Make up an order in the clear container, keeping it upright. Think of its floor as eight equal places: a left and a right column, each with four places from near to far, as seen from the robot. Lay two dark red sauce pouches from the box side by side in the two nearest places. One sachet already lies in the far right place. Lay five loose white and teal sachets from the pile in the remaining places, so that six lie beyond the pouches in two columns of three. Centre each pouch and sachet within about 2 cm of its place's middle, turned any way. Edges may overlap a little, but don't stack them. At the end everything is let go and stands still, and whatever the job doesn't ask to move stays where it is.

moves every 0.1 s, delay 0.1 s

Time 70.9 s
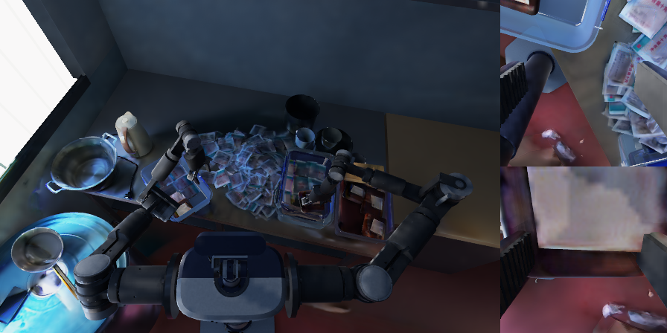C559 R570800379497600508599502516063e650706347 L449791408510599493557500582073e400759369

R425502513502482501490
R426502513503483501490
R425502513503483501490
R425503512503483500490
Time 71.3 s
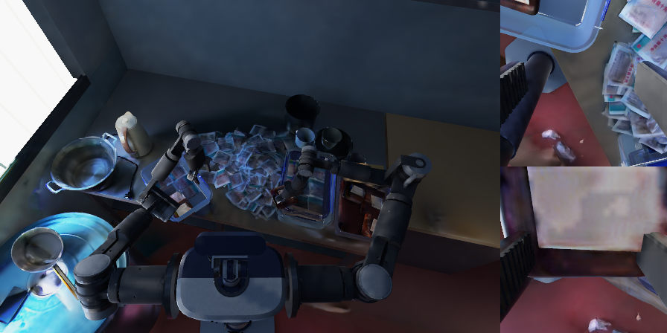C559 R541801385493599511592502539063e626708365 L449791408510599493557500582073e400759369

R425503512503483500490
R425504512503484501490e437520519
R426505512503485502490e440524513
R425508509502486503490
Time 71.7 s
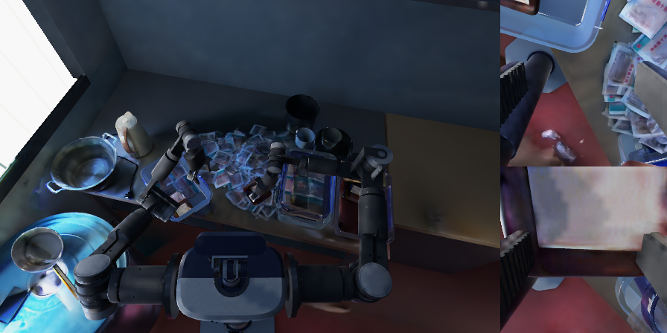C559 R511802392490599514580500560063e600713374 L449791408510599493557500582073e400759369

R426509510503487504490
R427510510504487504490
R429511510504488504490
R437511508503491504490e453525494
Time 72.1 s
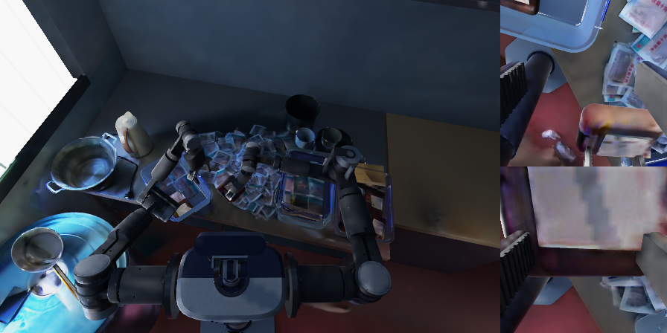C559 R481806397482597517566500575063e578720376 L449791408510599493557500582073e400759369

R447510506502492504490e460526492
R460508502501494503490
R472505502501497502490
R485502501
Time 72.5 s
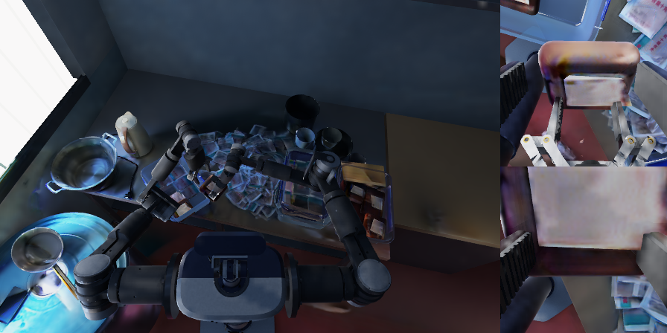C559 R462810400475595518558500581063e564728373 L449791408510599493557500582073e400759369

R495501499
hold
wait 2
L502514499
L503529497
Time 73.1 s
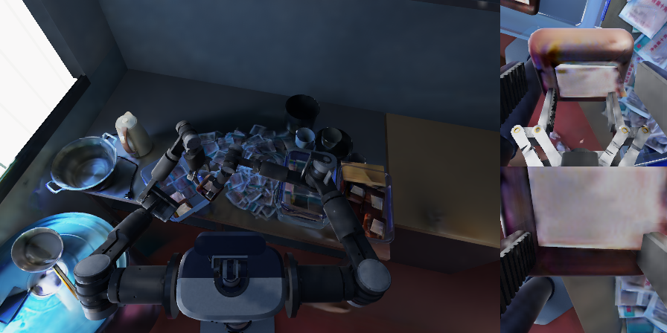C559 R460810400475595518557500582063e561728373 L449791408510599493557500582073e400760369

L502532496
L501528496e486511495
L501524497e485507498
L498522499
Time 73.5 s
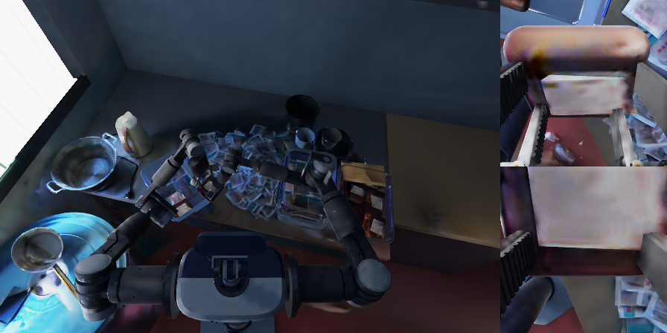C559 R460810400475595518557500582063e561728373 L451802407511599494557499582073e398765366

L499512499500501501492
L499504498500501500492
L500501499500500500483
L500501500500500500483
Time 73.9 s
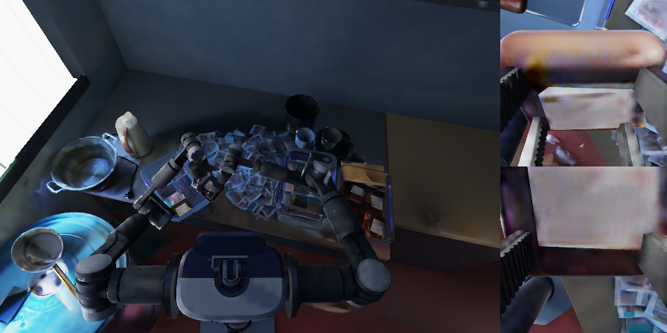C559 R460811401475595518558500582063e561728373 L451806407510599494557499582066e395767366

L500501500500500500483
L500501500500500500483
L499501500499500500492
L499501500499500500492
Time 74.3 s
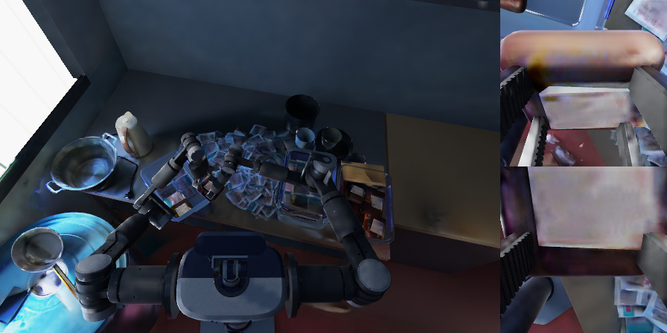C559 R460811401475595518558500582063e561728373 L451806407511599494557499582063e395767366

R500499501500500500514 L500501500500500500492
R500499500500500500513
R500499500500500500510e501505500
Re501505500 Le494497502
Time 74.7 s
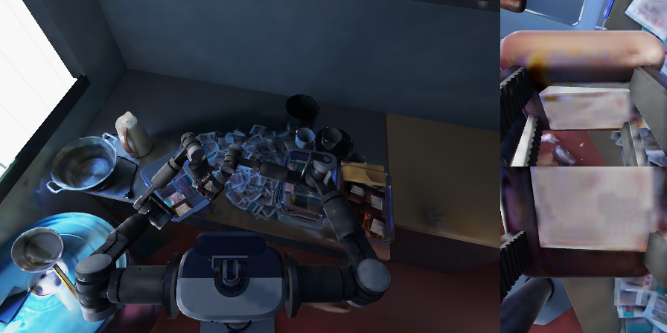C559 R460810401475595518558500582072e561728373 L451806407511599493557499582063e395767366

Le494497502
L498499500
hold
hold
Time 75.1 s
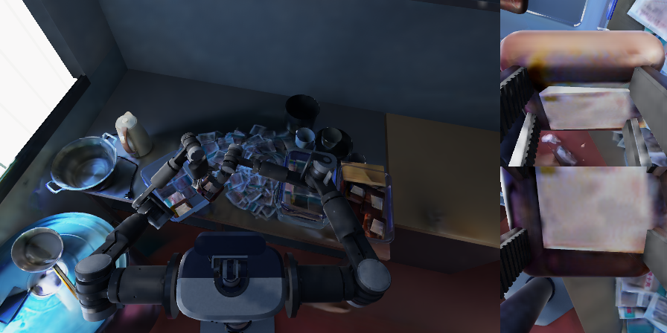C559 R459810401474595518557500582073e562729373 L451807407510599493558500582063e394766366

R508488495
R516476490
R528474488499502499500 L487505504500504495490
R538478489498504497500 L475510507500509490490
R549486489497507496500 L456517510500513485490e444515485
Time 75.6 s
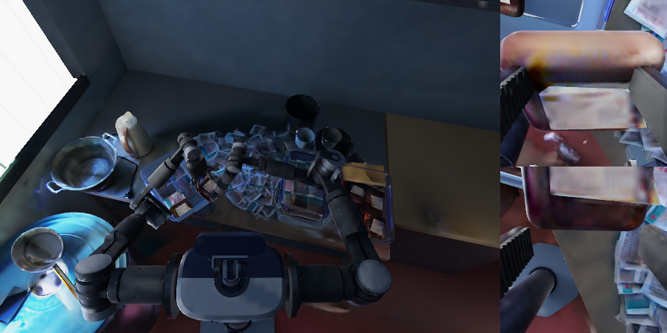C559 R468802395476596517559500581073e568725374 L448807408515599493562496578063e389768365

R556492489496510495500e536501504 L447521511500516482490
R559495489495510494500e536505502 L450531510500512485490
R556495488495509495500 L461540508500509488490
R549496491496508495500 L481546501499505493490
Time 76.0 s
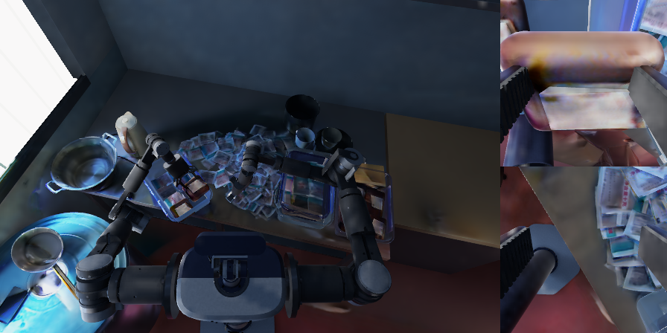C559 R490799389486598513569500572073e582724376 L431817413536593489575478562062e369774358

R542496493497507496500 L494549498498501498490
R531497494498505497500 L503546496
R523498496498504498500e514505499 L505543495e511519487
R511499499e506506499 L505532495e511516489
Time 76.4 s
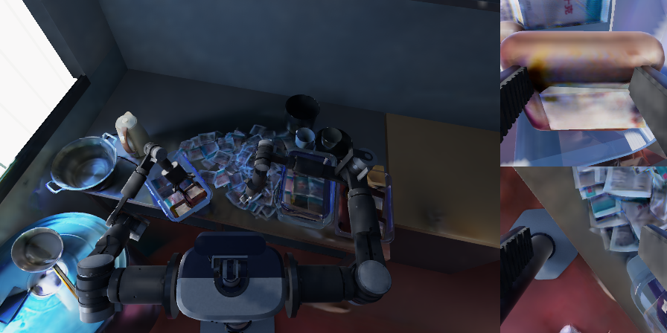C559 R506797386493599509575500566073e592723376 L428836413539591487576476560063e366780352

R502500500 L506523495
L504518497
L503516497
L501509497500500499514
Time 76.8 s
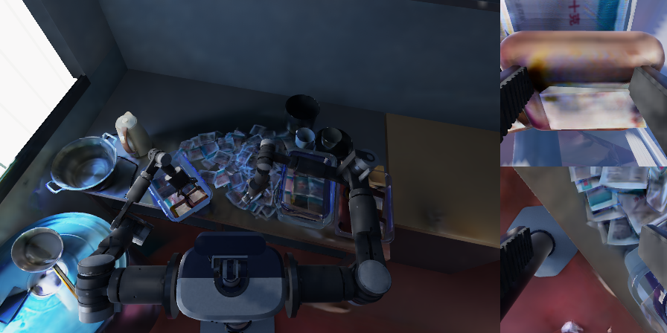C559 R508797386493599508576500565073e593724376 L430845412539591486576476560063e369784350

L500504498500500499513
L500502499500500500510
hold
hold
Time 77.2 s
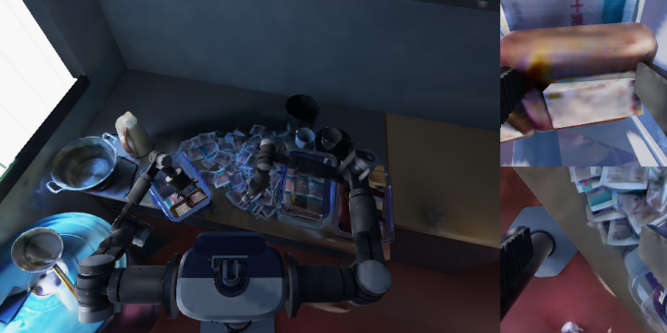C559 R508797386493599508576500565073e593724376 L430847412540591486576476560073e369785349

hold
hold
L498484499
L496468499
